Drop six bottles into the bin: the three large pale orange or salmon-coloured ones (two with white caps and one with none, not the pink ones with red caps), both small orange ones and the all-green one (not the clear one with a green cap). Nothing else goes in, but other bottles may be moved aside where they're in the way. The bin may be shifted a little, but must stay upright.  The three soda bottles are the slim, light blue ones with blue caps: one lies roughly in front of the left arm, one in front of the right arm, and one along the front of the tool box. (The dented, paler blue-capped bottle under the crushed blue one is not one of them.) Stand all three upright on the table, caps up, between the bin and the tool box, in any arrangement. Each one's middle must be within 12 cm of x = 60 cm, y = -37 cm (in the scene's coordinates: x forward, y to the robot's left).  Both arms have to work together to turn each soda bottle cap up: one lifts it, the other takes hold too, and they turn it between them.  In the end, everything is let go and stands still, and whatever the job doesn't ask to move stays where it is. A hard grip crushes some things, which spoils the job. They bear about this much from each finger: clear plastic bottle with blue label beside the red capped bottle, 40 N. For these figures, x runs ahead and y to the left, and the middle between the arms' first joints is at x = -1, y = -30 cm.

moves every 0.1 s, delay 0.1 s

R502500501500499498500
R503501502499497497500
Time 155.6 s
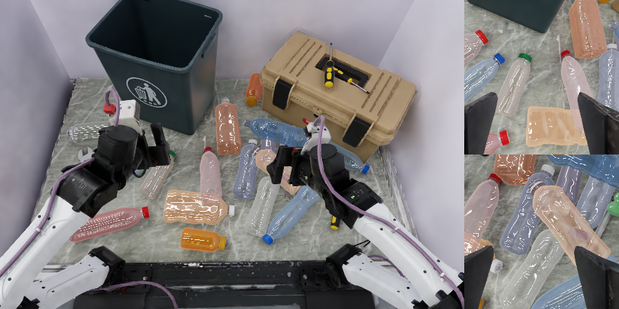C558 R539693360466550579593530521089 L453674363514547587598479496089

R508502505499494492500
R513502508498490488500
R518500512499486484500
R520495514500482482500
R520492514501478482500
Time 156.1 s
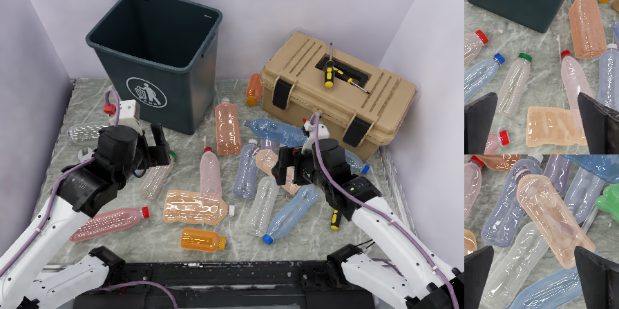C558 R543698362467559574594521526089 L453674363514547587598479496089

R520493513500476481500
R520495512499474481500
R520496512499473481500
R521497512499473481500
R522498512500473482500
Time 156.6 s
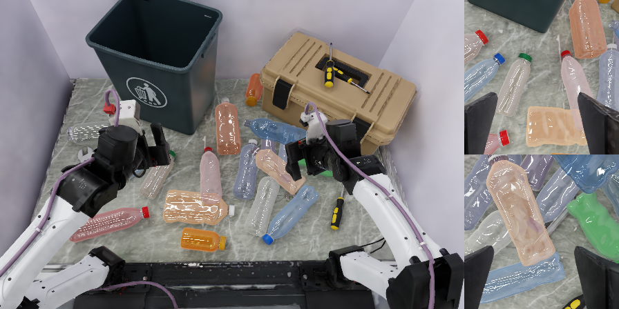C558 R553699367465570562588503547089 L453674363514547587598479496089

R523498512500473482484
R524499512499473483484
R524500513499473483488
R525502514499472483500
R525506515498472484500
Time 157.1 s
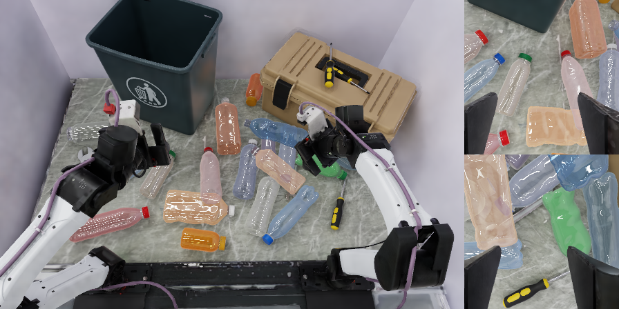C558 R562702372466581548571489569073 L453674363514547587598479496089

R526510516498472484500
R521515516498476487500
R515517514499480490500
R511515513501485493500
R507506511502490496500
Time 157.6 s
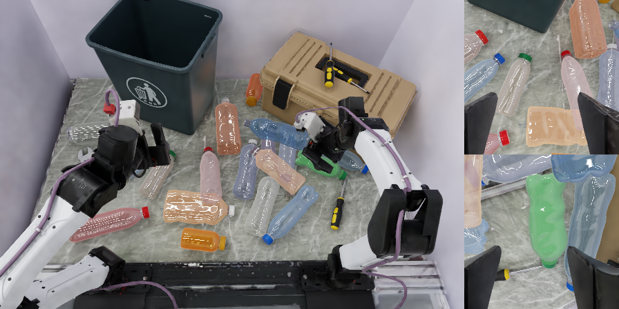C558 R570710376469588535550484585073 L453674363514547587598479496089

R505505512503494498500
R503506511503496499500
R502508511503498500500
R502509508
R501510506
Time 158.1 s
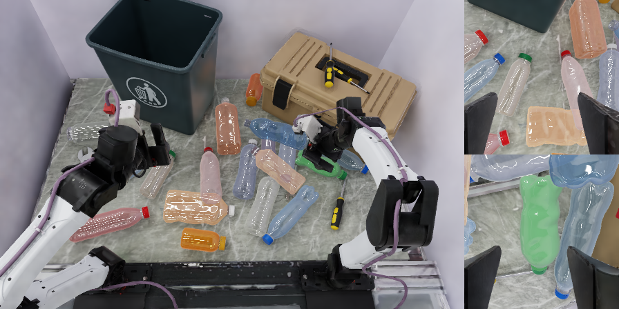C558 R571714379469589534542481589073 L453674363514547587598479496089

R501509504
R501510504
R501511504
R501510503
R501507502
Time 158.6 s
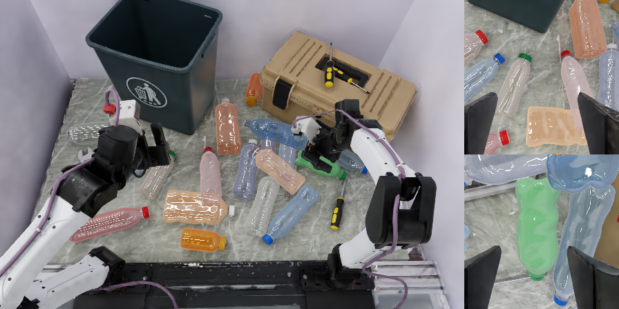C558 R571716380469589534542480589073 L453674363514547587598479496089

R500504501
R501502501
R501502500
R501503500
R501503500
R500502499
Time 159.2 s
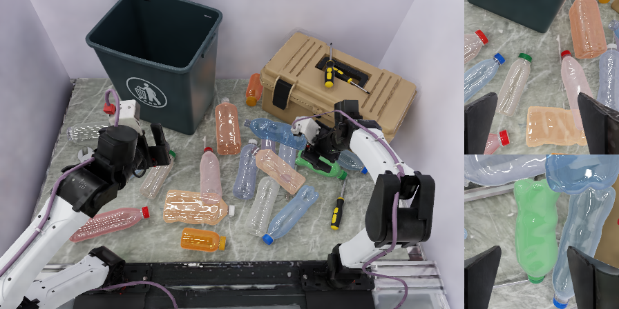C558 R571718381469588534542480589073 L453674363514548587598479496089

R500501499
hold
hold
hold
hold
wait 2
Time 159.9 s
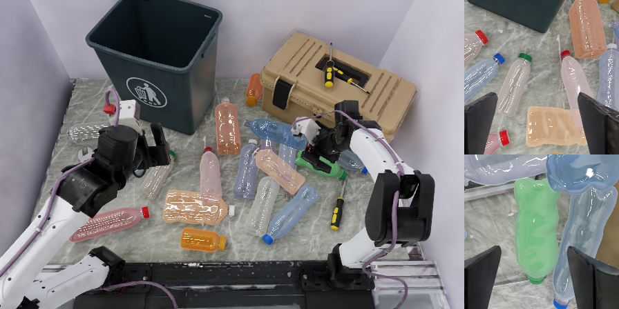C558 R571718381468589534541481589073 L453674363514548587598479496089

hold
R500503501 L502502500498500499500
R499506502 L504504499497500498500
R498515505499500500500 L509510499492501496500
R496523508498500500500 L514514498489501494500
R495531510 L521518497484502491500
R493534512 L525519495481501489500
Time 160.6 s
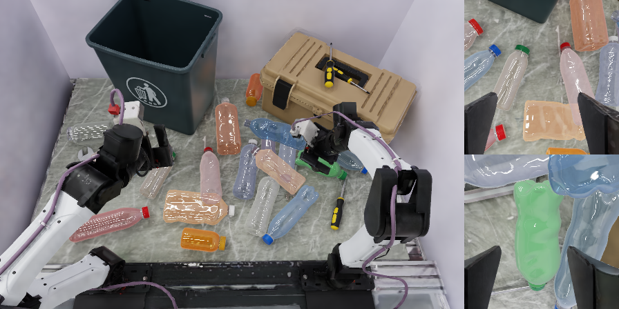C558 R571723381468589532541483589073 L455678363515554583597477497089

R493529512 L528519494479501487500
R493523513 L529520493478501486500
R494514513503500500500 L530521491477501486500
R493510511503500500500 L530521491476500486500
R493505508 L531520492476499486500
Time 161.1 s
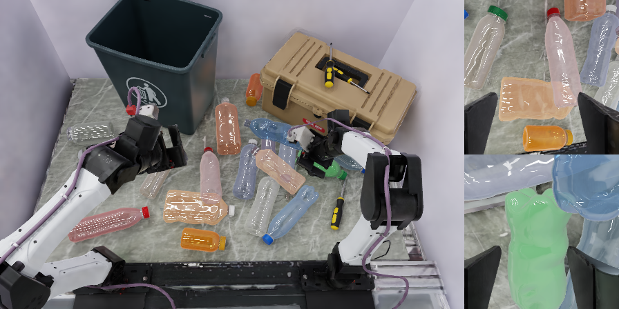C558 R571734384468590531541484590073 L465689361523573565594467504089

R493503504 L531521492476499486500
R494501502 L531523493477499487500
R495501501 L531525495477499487500
R495501501 L530526500482499489500
R495501500 L528527505486499490500
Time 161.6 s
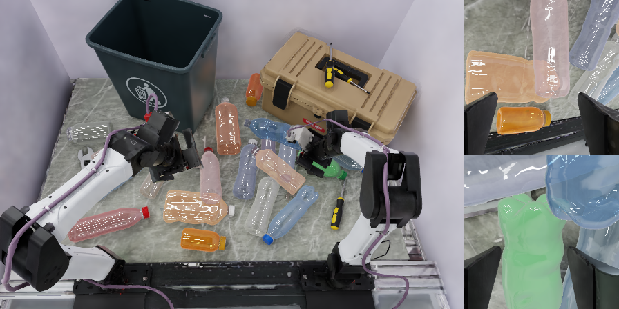C558 R571734385468589532541482589073 L475701358531586541590459517089

R495501500500501500460 L524522510493499492500
R497501500500501500460 L521521513498500493500
R501498498499501500460 L515517510500500495500
R503495497499501500460 L512514507500500497500
R505487493499500499460 L508507505
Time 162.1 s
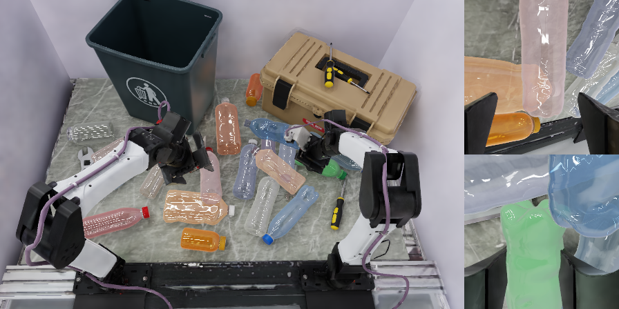C558 R569734385467589533541482589049 L481710361535587533587456523089

R507479490499500499460 L506503503
R506465486500501501490 L504502501
R505452486502501502490 L504502500
R502441491505502504490 L503502500
R500436495506503506490 L503502500
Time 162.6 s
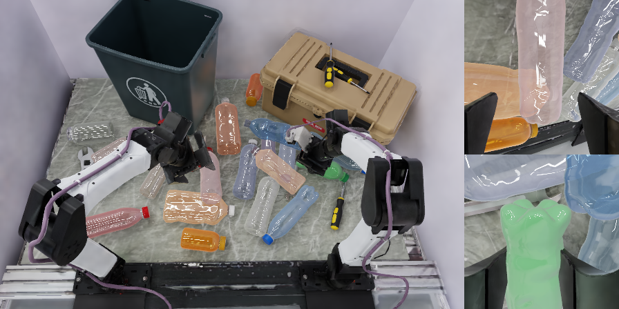C558 R569729381467589531541485590049 L482711363536587534586455523089

R495436499506504509490 L503502499
R491439499506504511490 L502502499
R486441501506505513490 L501502498
R483441502506505514490 L501501498
R480440506507506515490
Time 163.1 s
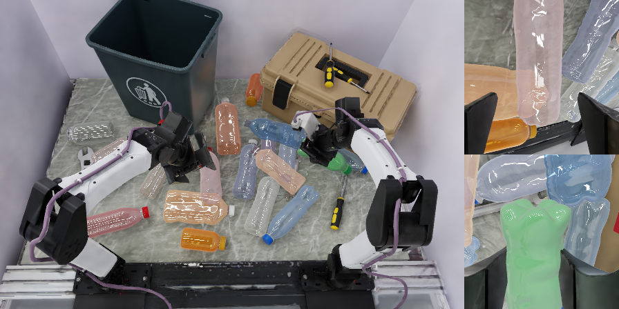C558 R567713381462585537545483587049 L482711363537587534586455523089

R477440507508505515490
R475440508508505516490
R472440508508505516490
R471439509508504516490
R470439510509505517490
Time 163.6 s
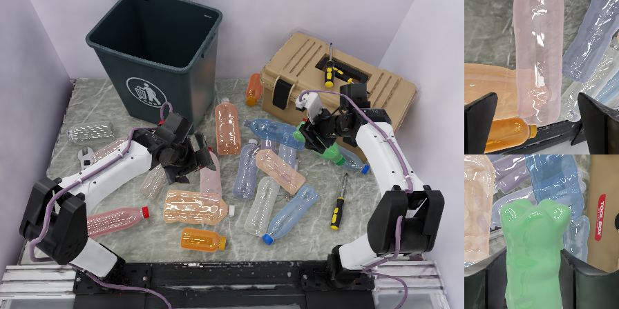C558 R559697385452575545556486582049 L483711362537587534586455523089

R471439511510504517490
R471438512510505517490
R471435515512504517490
R470433517513504518490
R470433518513504518490
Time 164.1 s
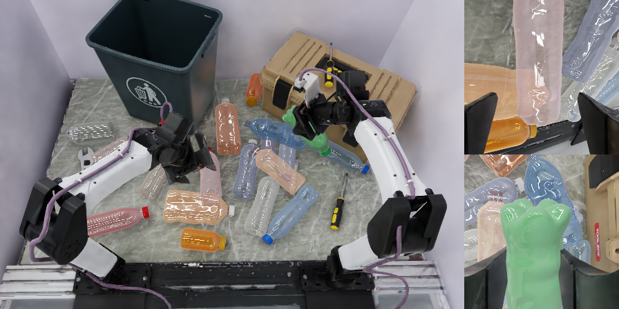C558 R549683389443564551563493578049 L483711362537587534586455523089

R470434518512504518490
R470434519512504518490
R470436520512504518490
R471440521511504518490
R471442521510504518490
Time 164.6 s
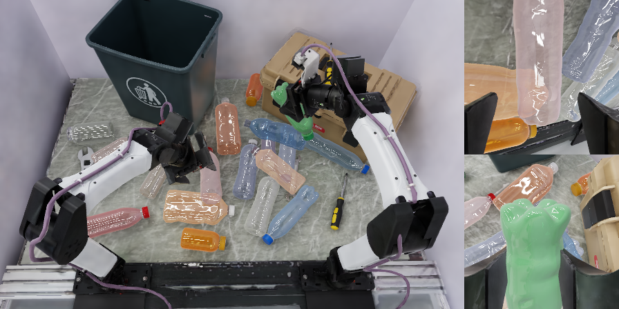C558 R538667394436548559567499574049 L483711362537587534586455523089

R472441522511504518490
R472438522512505518490
R473436522512505518490
R473436522513506518490
R475436523513507518490
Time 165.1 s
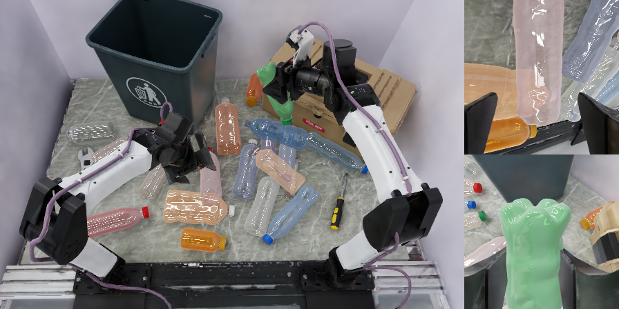C558 R526654400430533563569510572049 L483711362537587534586455523089

R476437523513507519490
R476435523513508519490
R476434523513508520490
R476434523514508521490
R476433522514508521490
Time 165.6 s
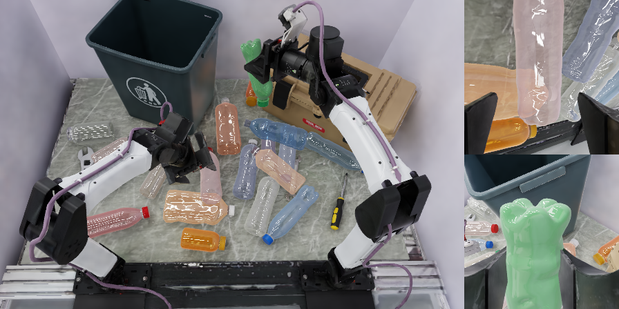C558 R514642407428516567569519570049 L483711362537587534586455523089

R477434522514508522490
R477433522514508523490
R477434521515508524490
R477435520515509524490
R476436520515509525490
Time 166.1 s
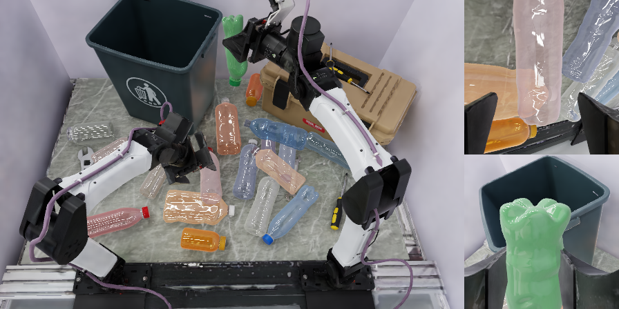C558 R501631415429497570567529569049 L483711362537587534586455523089

R476437519515509526490
R475441519516509527490
R476445519516510528490
R476451518516510528490
R476455516516510529490
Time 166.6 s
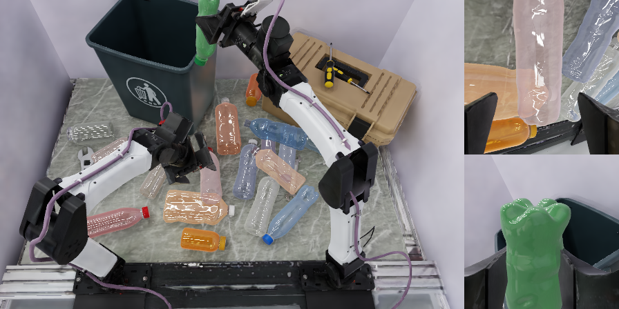C558 R487623422435477572563537569049 L483711362537587533586455523089

R490458509514509523490
R494462507513509522490
R499463504513508521490
R499458502514508522490
R503464501512507518490
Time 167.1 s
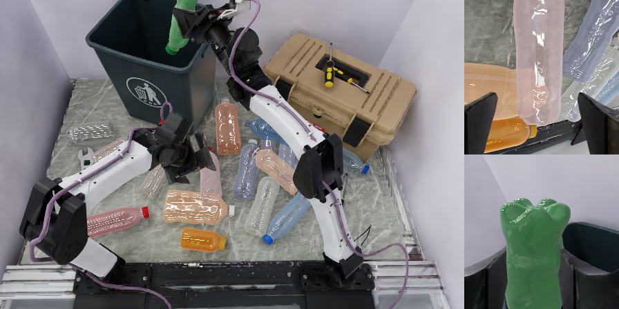C558 R473622429447456572558543569049 L483711362537587533586455523089

R502472499510506516490
R505473497509506514490
R507472497510506514490
R508473496509506513490
R508474496508505512490
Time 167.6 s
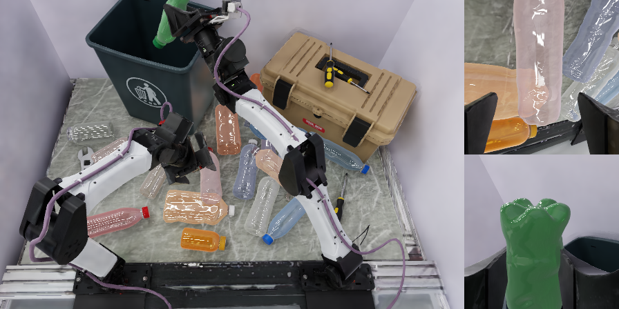C558 R468622431454446571555545570049 L483711362537587533586455523089

R509475496507505511490
R509477496507505510490
R508479495507505510490
R509479495506504509490
R510479495505504508490
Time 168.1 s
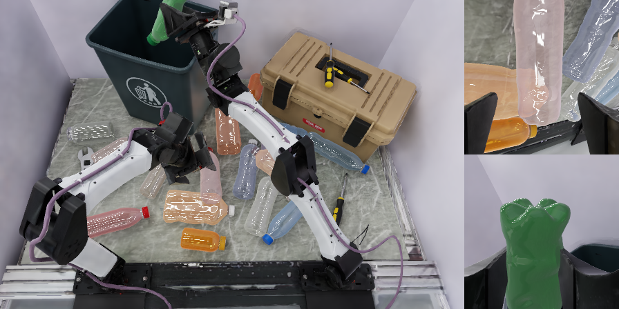C558 R466622432460440569553546571049 L483711362537587533586455523089

R512478495504503506490
R514475494505503506490
R514475494505503506490
R514475494505503506490
R513477495504503505490
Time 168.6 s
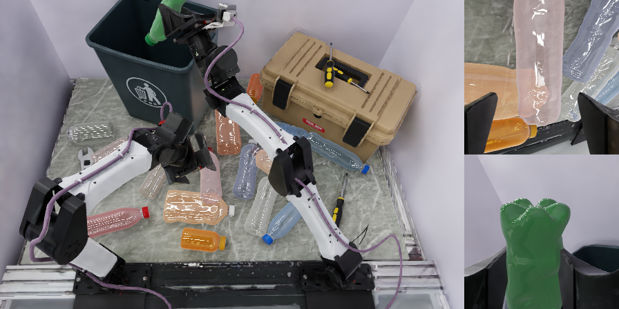C558 R466622432461439569553547571049 L483711362537587533586455523089

R510484497503502503490
R506492499
R502498500
hold
hold
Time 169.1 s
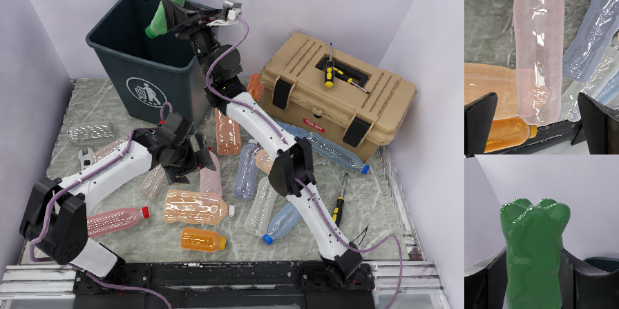C558 R468617430465435568552547571049 L483711362537587533586455523089

R500499500500500500540 L501502502
R500499500500500500540 L502503503
R500499500500500500537 L505510506499501501500
L508517509499502502500
R500500500499500498500 L513527514499502502500
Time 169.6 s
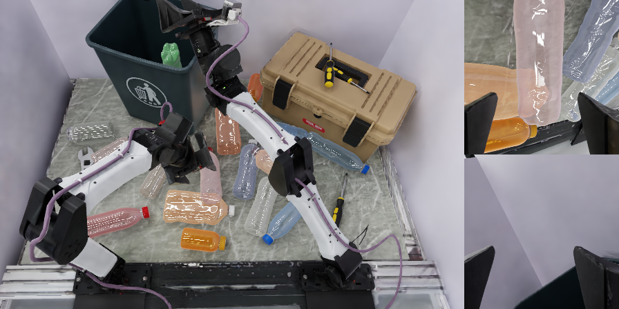C558 R468617430466435568552547571087 L483712362536587533586455523089

R501502501497500496500 L516532518
R502506501494499490500 L518532521
R503509499491499486500 L517531522503501499500
R509507494488497481500 L515527519503501499500
R517502490489497479500 L512524516
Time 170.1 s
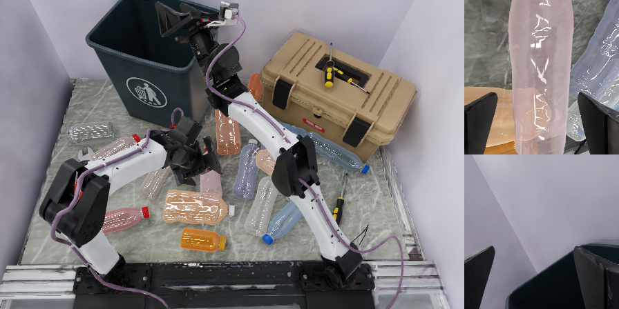C558 R467622431460444572555548568087 L487723366535589529588458523089

R522505488488496476500 L510518513
R525513489487496475500 L508514511
R523527489485495473500 L505511509
R521539489483495472500 L503509507
R521547486482494471500 L502508505
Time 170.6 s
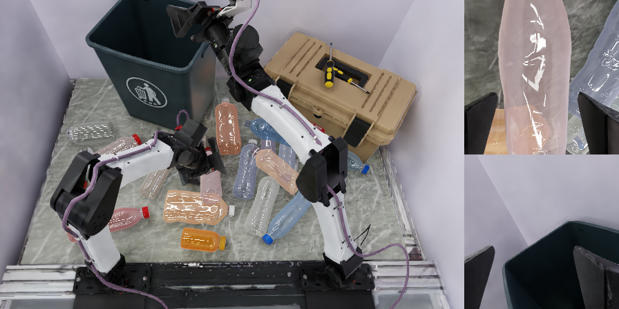C558 R475620425447465577564543564087 L490728369536588530587457522089

R523550484481494470500 L501507504
R527549480481494471500 L501507504
R530547478482494471500 L501507503
R532547475482494472500 L501504502500500500460
R533548474482494473500 L500501501500500500460
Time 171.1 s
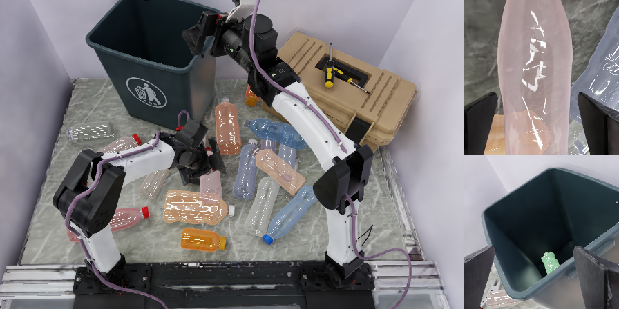C558 R483633419437499577572535560087 L490730370536588531588457522083

R534548473483493473500 L500499501500500500460
R535546472483493474500 L500499500500500500460
R536542471484493475500 L499496500500500500460
R536536470485493477500 L499493499500500500460
R537530469487493478500 L497484497
